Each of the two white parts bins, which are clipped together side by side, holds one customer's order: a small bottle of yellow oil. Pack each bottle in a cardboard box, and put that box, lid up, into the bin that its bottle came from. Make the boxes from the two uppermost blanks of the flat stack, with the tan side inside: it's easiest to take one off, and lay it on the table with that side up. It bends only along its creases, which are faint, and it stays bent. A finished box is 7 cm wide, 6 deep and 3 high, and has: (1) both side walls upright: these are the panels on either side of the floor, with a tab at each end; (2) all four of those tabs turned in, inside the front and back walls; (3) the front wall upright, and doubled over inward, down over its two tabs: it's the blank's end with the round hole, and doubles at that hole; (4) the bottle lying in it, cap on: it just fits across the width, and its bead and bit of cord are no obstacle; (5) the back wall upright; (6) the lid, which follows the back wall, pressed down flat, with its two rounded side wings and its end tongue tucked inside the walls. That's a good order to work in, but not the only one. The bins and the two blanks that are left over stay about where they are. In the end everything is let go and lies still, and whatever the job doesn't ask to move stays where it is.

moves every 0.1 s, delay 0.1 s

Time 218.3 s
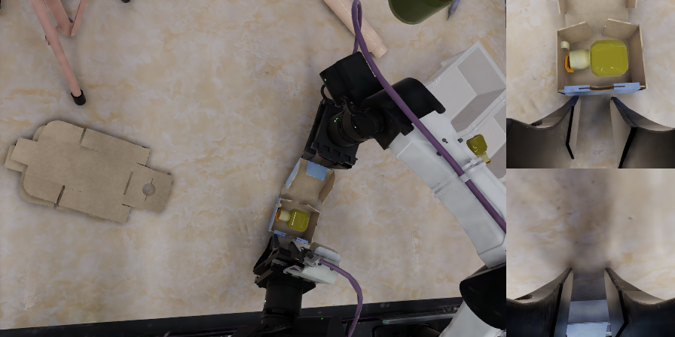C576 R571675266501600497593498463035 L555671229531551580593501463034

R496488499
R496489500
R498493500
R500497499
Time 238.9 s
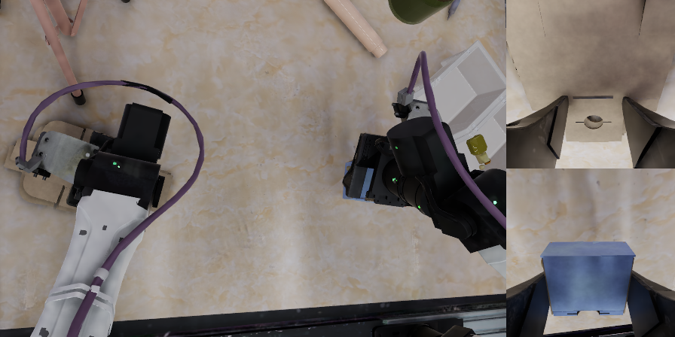C576 R587654256507595531599497489072 L486674254473596508531501595059

R526478529504479504490 L499501498
R522479527505483504490 L499501498
R521481528506482503490 L499501498
R521484527505480503490 L499501498
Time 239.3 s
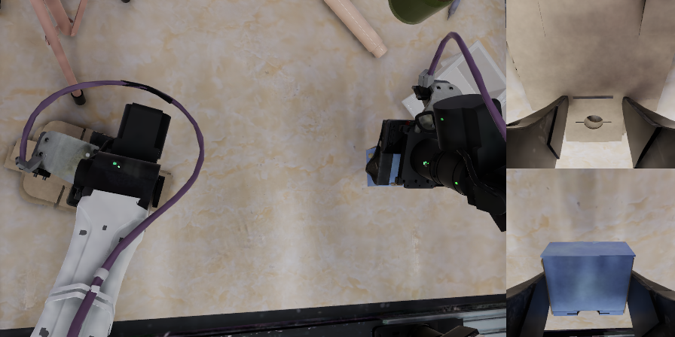C576 R596651262501595531600498502072 L486674254473596508531501595059

R527485532504479503490 L499501498
R523488528504484503490 L500501498
R523493528503483502490 L500501498
R522497526501481502490 L499501498
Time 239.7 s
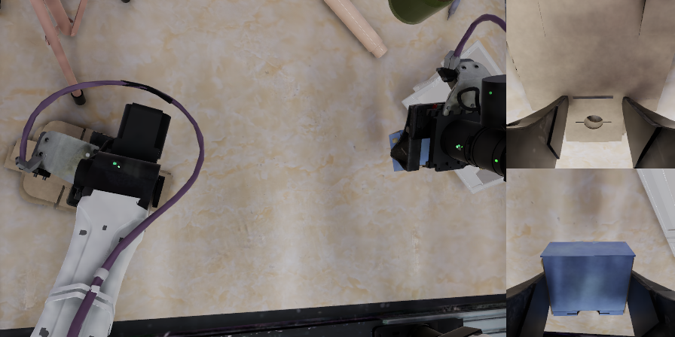C576 R605647269496594533599499514072 L486674254473596508531501595059

R527495531502479502490 L499501498
R523495528503483502490 L499501498
R524496526503482502490 L499501498
R523496526502480503490 L499501498
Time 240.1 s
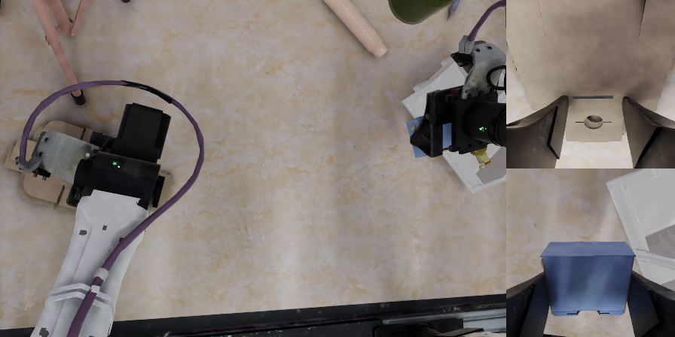C576 R615647276491595531596500527072 L486674254473596508531501595059

R528496531502479503490 L499501497
R524497526502483503490 L500501498
R524499523502483502490 L500501498
R523499523502481503490 L499501498
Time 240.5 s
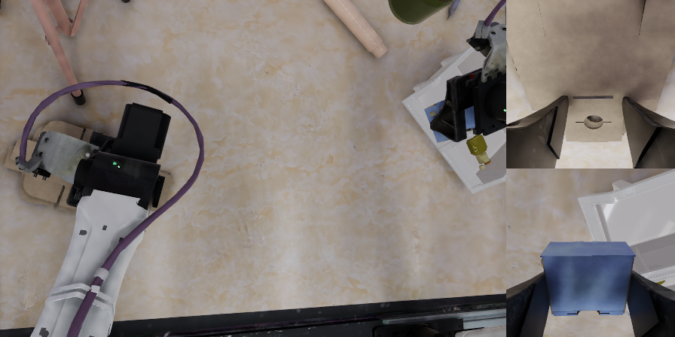C576 R624647284487595530592501539072 L486674254473596508531501595059

R526499528503480503490 L499501498
R522500523503484503490 L499501498
R519502518502485503490 L499501498
R513502514501485503490 L499501498
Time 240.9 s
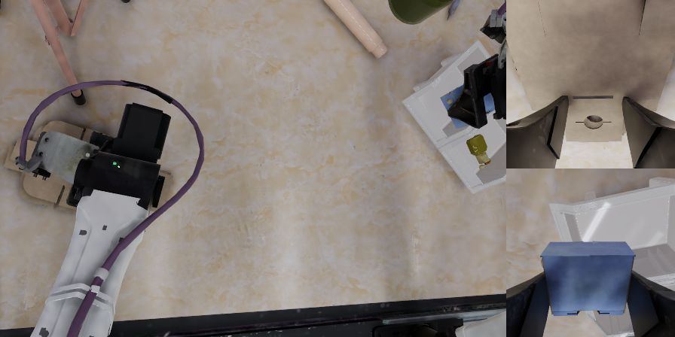C576 R633648291483594528587501550072 L486674254473596508531501595059

R512500517502486504490 L499501498
R512501516502488504490 L500501498
R509501511502490504490 L499501498
R507501509502491504490 L499501498
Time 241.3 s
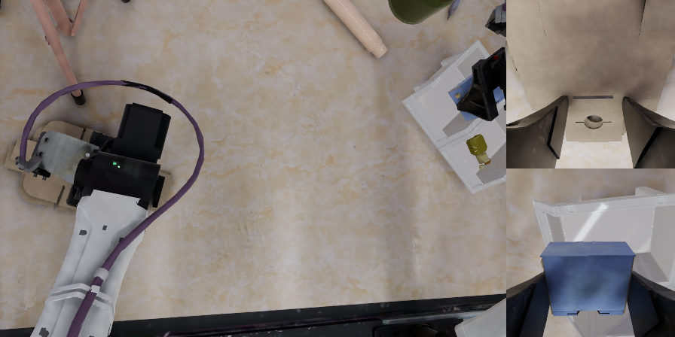C576 R638648295480595526581501558072 L486674254473596508531501595059

R504500508502492504490 L499501498
R504500509502493504490 L500501498
R505501509502493504490 L500501497
R505501509502494504490 L499501498
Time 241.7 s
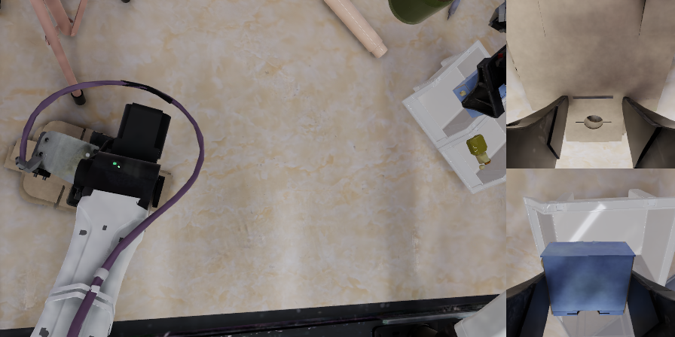C576 R640649297479595525578501562072 L486674254473596508531501595059

R504501508502494504490 L499501498
R502500506502495503490 L499501498
R499499504502496504490 L499501498
R498499504503497504490 L499501498
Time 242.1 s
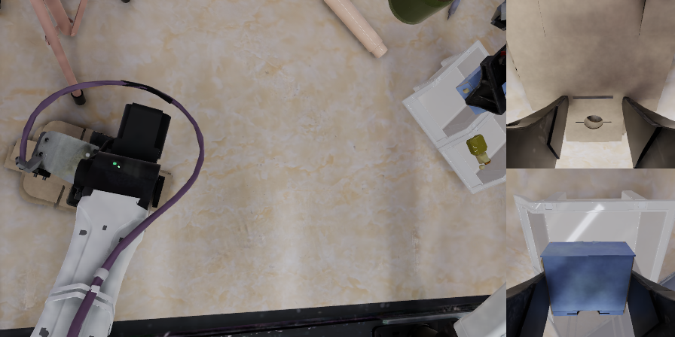C576 R642649298478595524577502564072 L486674254473596508531501595059

R498498505503497504490 L499501498
R498499506503498504490 L500501498
R498499505503498503490 L500501498
R499500505502499502490 L499501498
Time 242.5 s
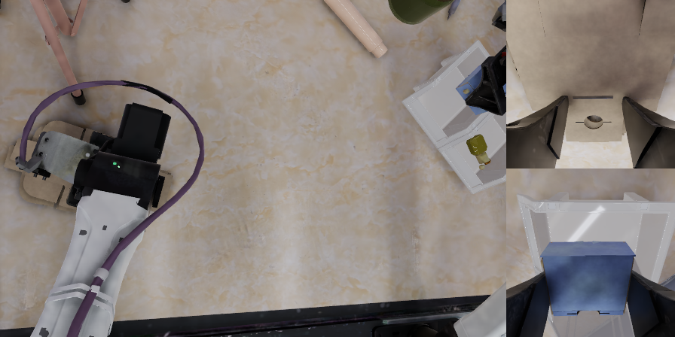C576 R642649298475594524575503566072 L486674254473596508531501595059

R499500503 L499501498
R499500502 L499501498
L500501498
L499501498
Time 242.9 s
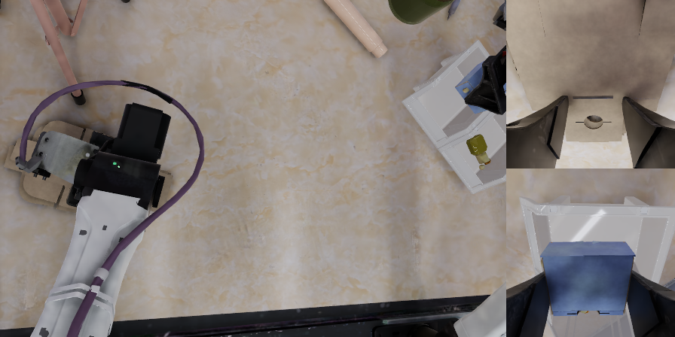C576 R641649298474593524575504566072 L486674254473596508531501595059

L499501498
R501504502 L499501498499500500506
R501509504 L499501498
R501522505 L500497499
R501534505 L500493500
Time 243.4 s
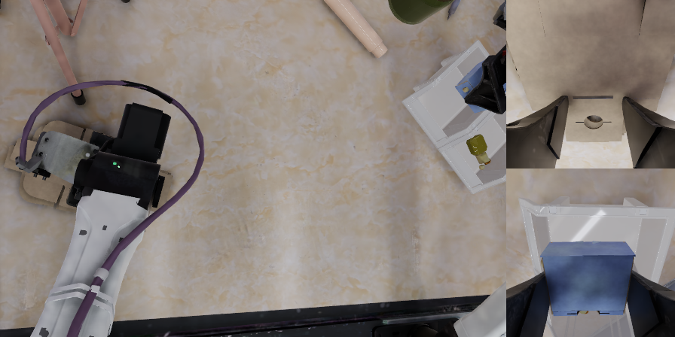C576 R641650299474593525575503566072 L486674254473596508531501595059

R501543502 L500486500
R501538502 L500480501
R502524506504501499490 L500477502
R502515508506501498490 L500472503
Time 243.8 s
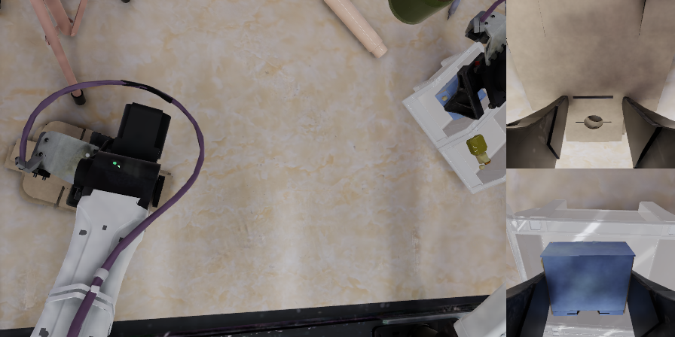C576 R641664298473594520575508566072 L486673254473596508531501595059

R502509508506501498490 L500470503
R502507505505501499490 L501469502
R501503503504501499490 L501469502
R501499502504501499490 L500472502
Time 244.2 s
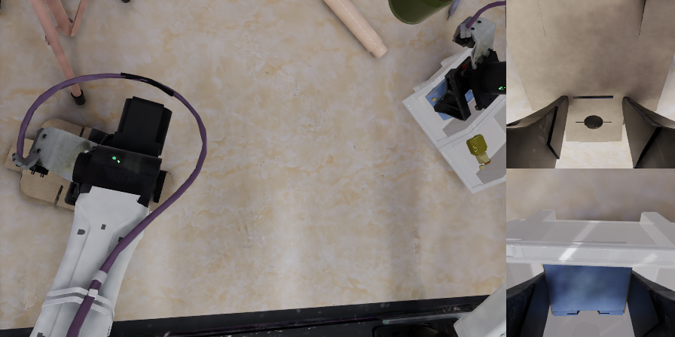C576 R641670299473594522575506566072 L486670254472596506531503595059

R501499501503501499490 L500475502
R501499500503501499490 L500477503503500499500
R500501500 L501478503503500499500
R500503499 L500478504504500499500
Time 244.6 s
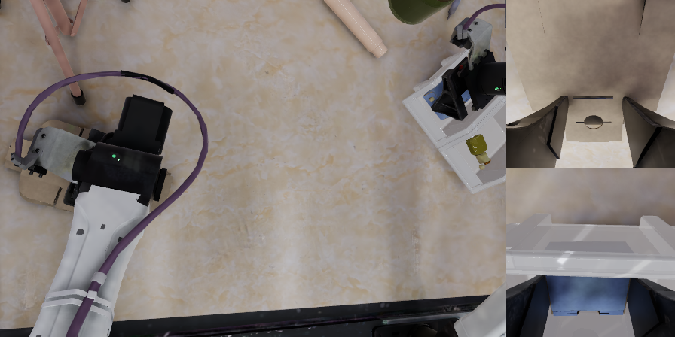C576 R641672300474594523575505566072 L486669253472596505531504595059

R501505499 L501478505504500499500
R501504499 L501480505504500499500
R501504499 L501486503
R500504499 L500495500
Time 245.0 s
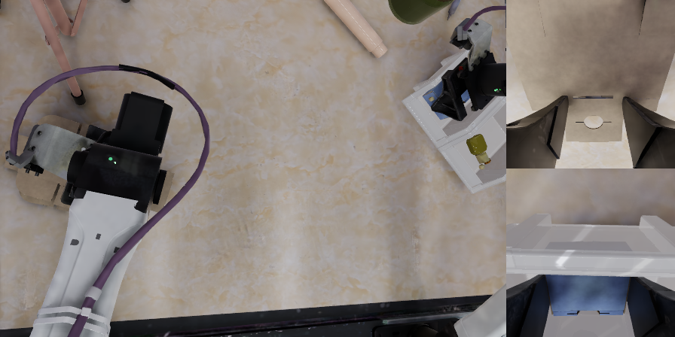C576 R641672300474593525575504566072 L486664255473596508531501595059

R500504498 L499501498
R500504498 L499502499
R500504498 L500502500
R500504498 L500502500
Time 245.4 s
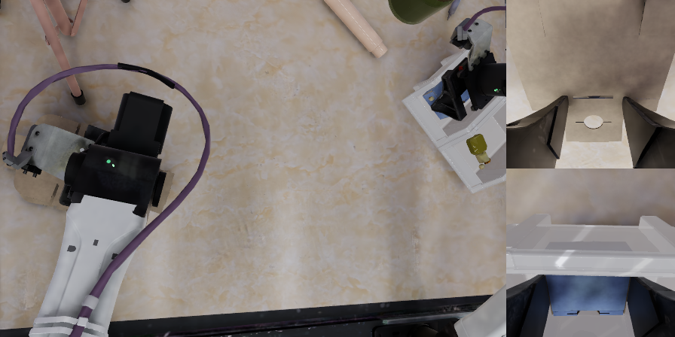C576 R642672300474593525575503566072 L486663254473596508531501595059

R500503498 L500502500
R500503498 L500502501
R500503498 L500502500
R500503498 L500502500
R500503498 L500502500
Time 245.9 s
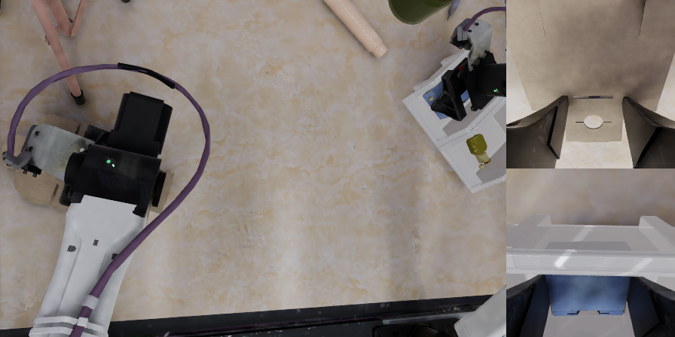C576 R642672300474593525575503566072 L486663254473596508531501595059

R500503498 L500502500
R500503498 L500502500
R500503498 L500502500
R500503498 L500502500
R500503498 L500502500
R500503498 L500502499
R500503498 L500502499
R500503498 L500502499
R500503498 L500502499
R500503498 L500502499
R500503498 L500502499
R500503498 L499502499
R500503498
R500503498
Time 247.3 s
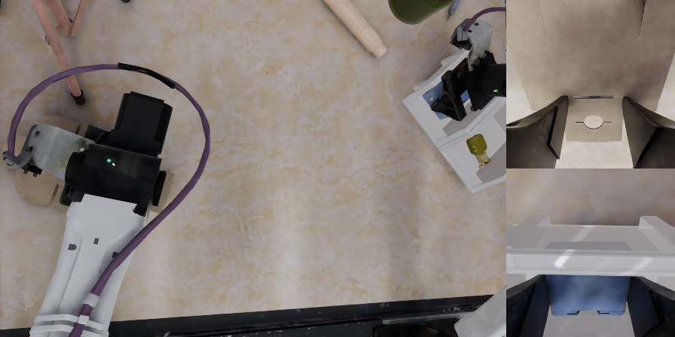C576 R642672300474593526575503566072 L486663254473596508531501595059

R500503498
R500503498499501500514 L505501497
R500503498499501500513 L511502495
R500503498499501500511 L523503490
R500502497 L535504487
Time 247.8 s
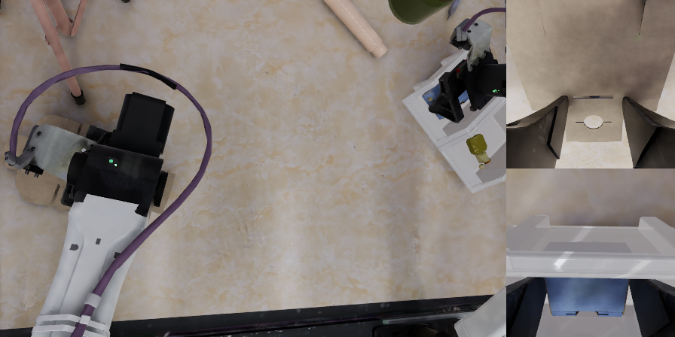C576 R642673300474593526575503566083 L487663254473596508531501595059

R500495497 L541504485500506500500
R500489497 L540504483499513500500
R500476497 L535502483498518500500
R500464498 L533501485498522500500
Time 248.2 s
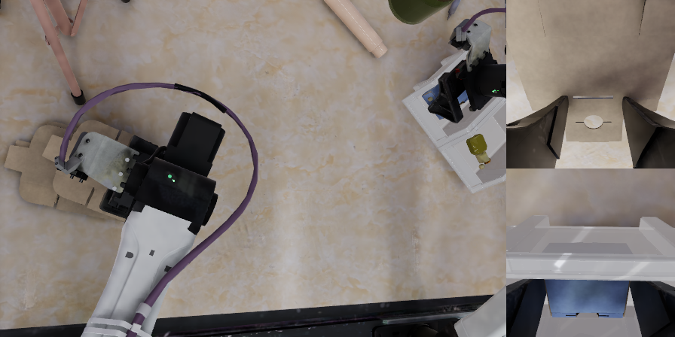C576 R642673300474593526575503566083 L500664250474596511541501591059

R501451500 L532500487498526499500
R501445500 L533501487498528499500
R500445495 L534500487498530499500
R499450491496500500500 L536500487497530498500
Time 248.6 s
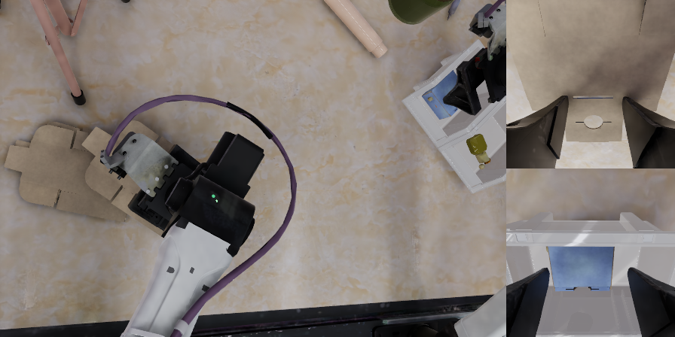C576 R642659303475592530575500566083 L510665246476596515561503579059

R498463487494500500500 L537499487497531498500
R498474484492500501500 L538498488497531497500
R497490482490500501500 L541495490498531496500
R497498483491500501500 L544492492499531495500
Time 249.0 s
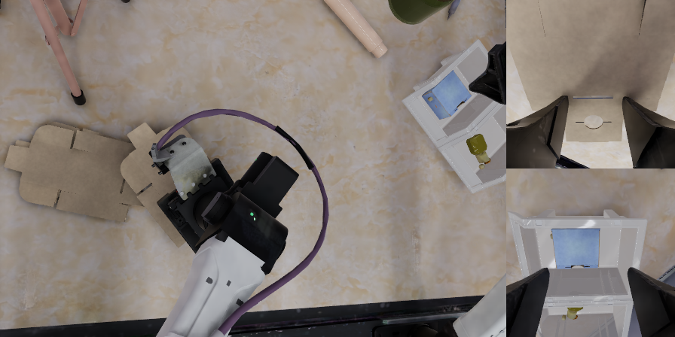C576 R642645305475591533575497566083 L518666240479596518581507558059

R497505482491500501500 L545491493499531494500
R497504484492500501500 L545492492498531494500
R498502489495500500500 L544493491498531494500
R499501493497500500500 L544493490498531494500
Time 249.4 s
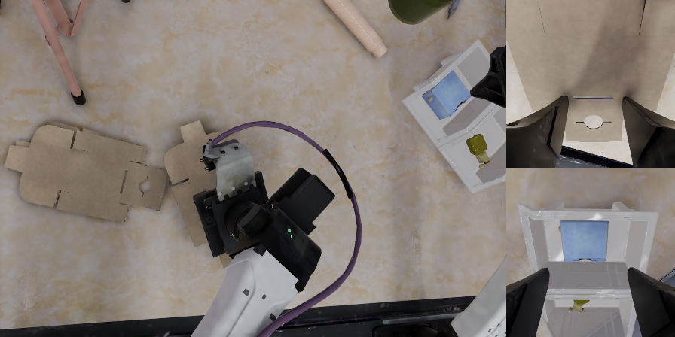C576 R642645302474593528575501566083 L529666237486597521594507532059

R500501496 L545492489498531494500
R500500498 L546492489498532494500
L546492490498532494500
L546493489497532494500
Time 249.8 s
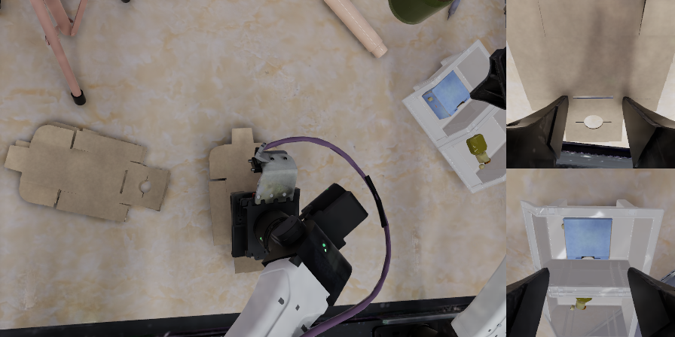C576 R642645301474593526575503566083 L539666233493597521600506504059

L543496489497531495500
R500497500 L542498489497530494500
R500496501 L531504492500522494500
R500494501 L522508496502514493500
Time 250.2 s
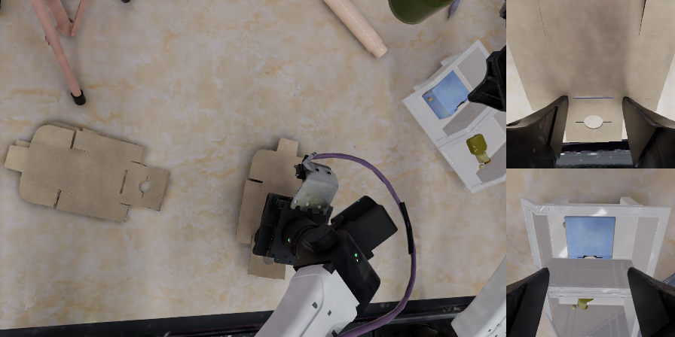C576 R642647300474594524575505566083 L549668230499598519597506476059

R500493502 L516509500504508493500
R500493502 L510511500503505494500
R500493502 L510505500503503494500
R500493502 L511500502503503494500
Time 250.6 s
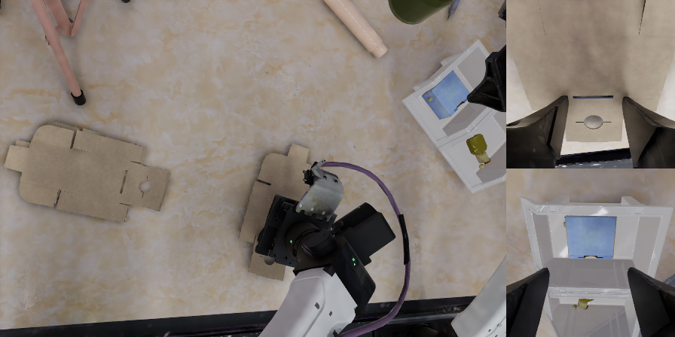C576 R642647300474594523575505566083 L551672229502598521595504469059

R500493502 L511496502503502495500
R500493502 L510494501502502496500
R500494501 L508494500502502496514
R500497500 L508494500501502496500
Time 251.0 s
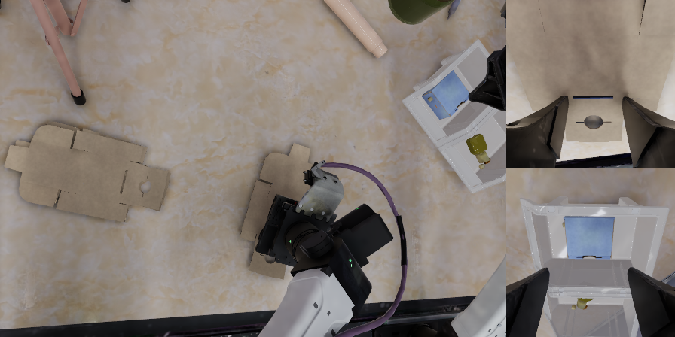C576 R642646300474593525575503566083 L552673229504597522595503469060

L507494501501502497500
L504494500501502497490
R499502499 L503495500500501498489
R499505499 L503495500500501498492
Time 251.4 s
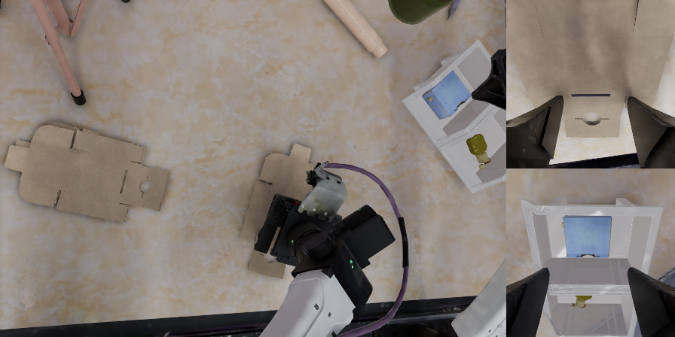C576 R642644301474593526575502566083 L553673229505597523595502468066

R499505499 L502495499
R499505499 L502495499
R500502500 L501496499
L501494499
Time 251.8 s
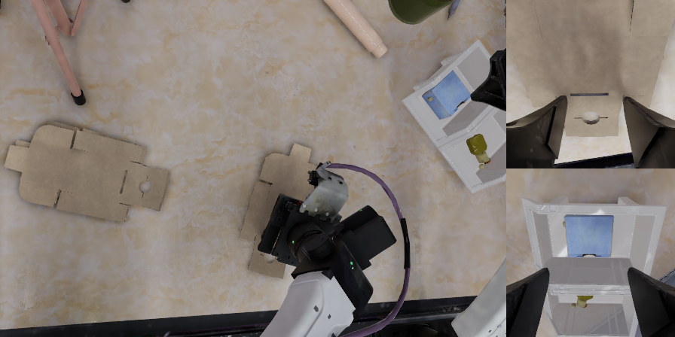C576 R642645300474593525575503566083 L554672230507597523594501467062

L500493499501500499500
L500487499
L499481498503500499500
L498484499
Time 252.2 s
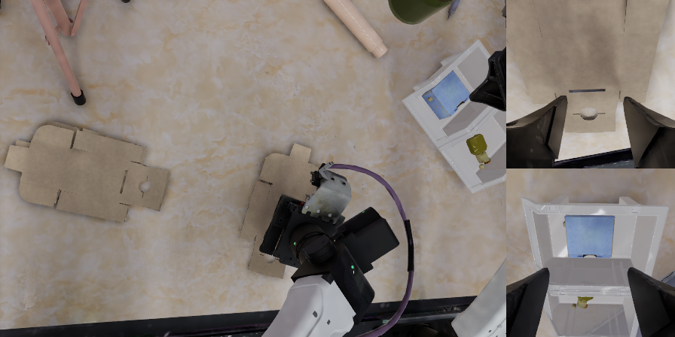C576 R642646300474593525575503566083 L554670229509597524594500467062

L498489500
L496495498505499501500
L494498495508498500500
L492496489516498497500
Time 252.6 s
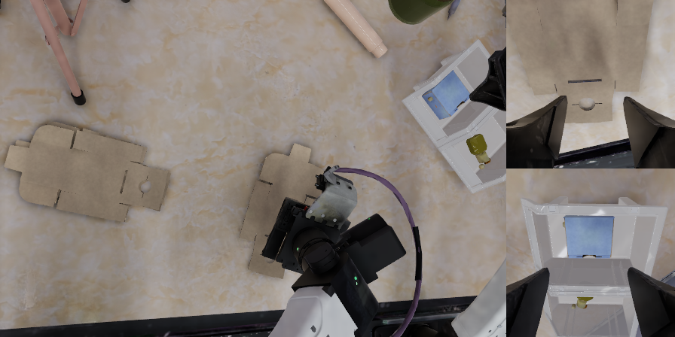C576 R642646300474593525575503566083 L554666228511596527594499465062

L491495486522497494500
L494498489525496491508
L499500495525495490508
L501503502522493491506
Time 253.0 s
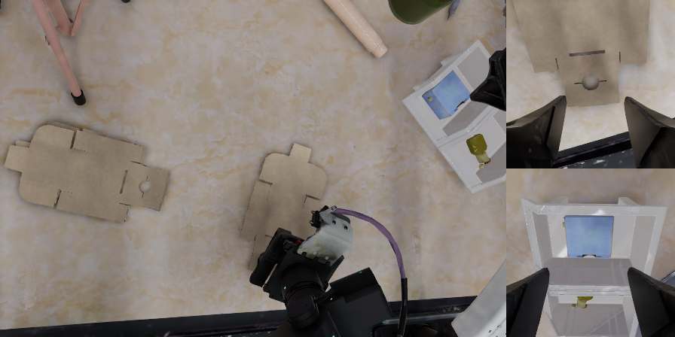C576 R642645300474593525575503566083 L550665218517589542592501460069

L503504507518492493500
L503503508515492493505
L502502507513493493505
L499502504513494494500
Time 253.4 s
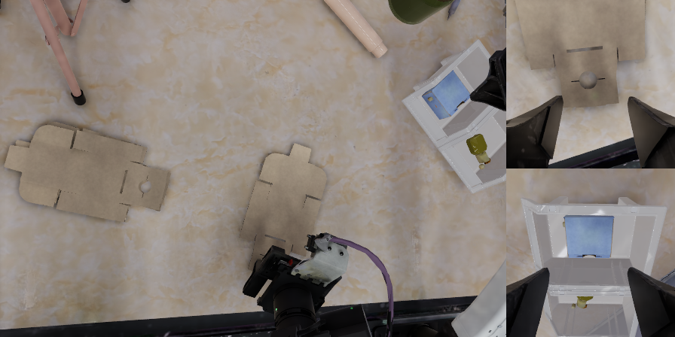C576 R642645300474593525575503566083 L550667217520582553592502462072

L499501503513494494500
L499502502512494494500
L499502504511494495500
L500501506508494496500
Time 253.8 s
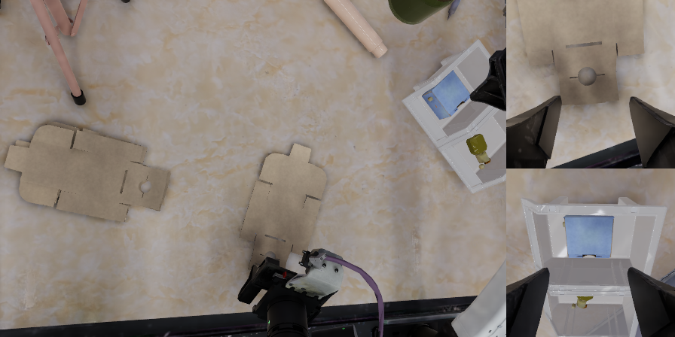C576 R642645300474593525575503566083 L549668215524577560592502461074

L501499508506494497500
L500499509505494497500
L499500508504494498500
L498501507504494498500
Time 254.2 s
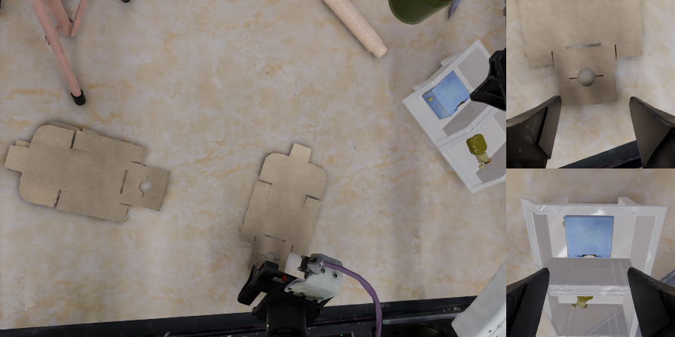C576 R642645300474593525575503566083 L550667215524574563593501463074

L498502505503495499500
L498503503502497500500
L499503501
L499504500
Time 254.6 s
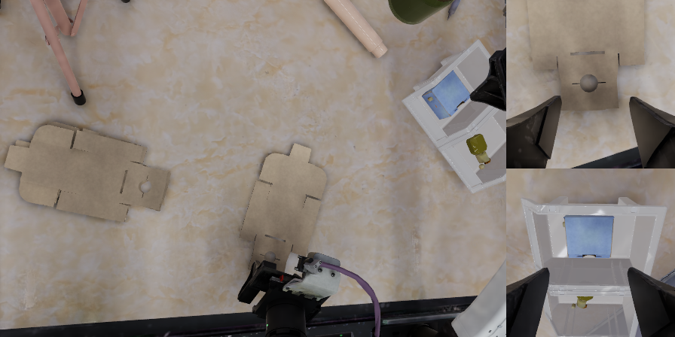C576 R642645300474593525575503566083 L550667217523571566594500467074

L499504499
L499504499
L499504499
L499503499
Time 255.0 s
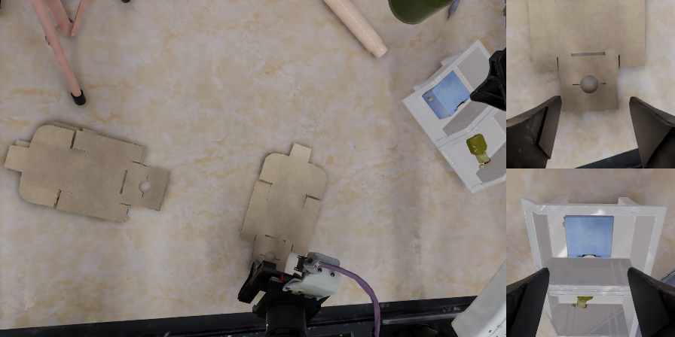C576 R642645300474593525575503566083 L550667217523571567595500467074

L499502499
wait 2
L497505499499499501500
L496509499499498501500
L496509499
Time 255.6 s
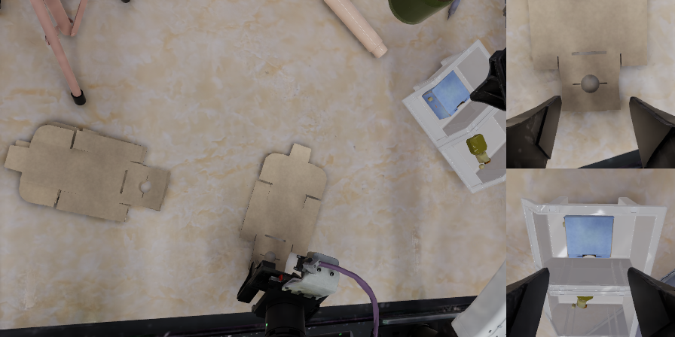C576 R642645300474593525575503566083 L549668217522571566595501467074

L496509499
L499507500500498498500
L500507500501497498500
L501507500501498498500
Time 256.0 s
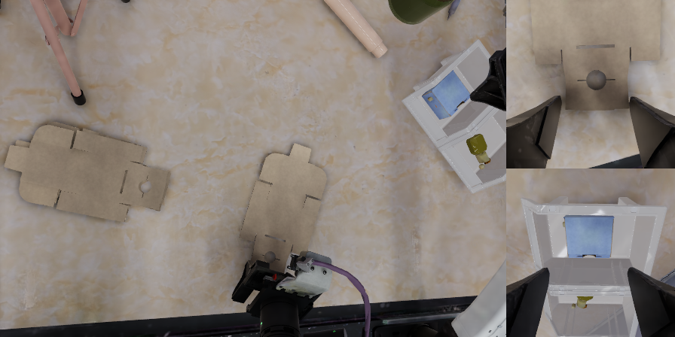C576 R642645300474593525575503566083 L547671217520572566595503468074

L502507501
L502506502
L502504502
L500504502
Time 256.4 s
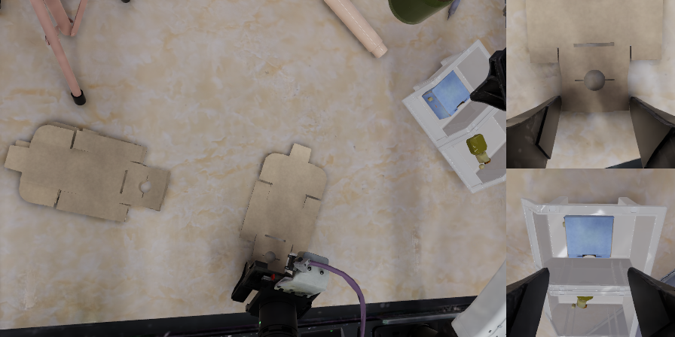C576 R642645300474593525575503566083 L548673216521572567595501469074

L498503501
L497503500
L497503500
L497503500
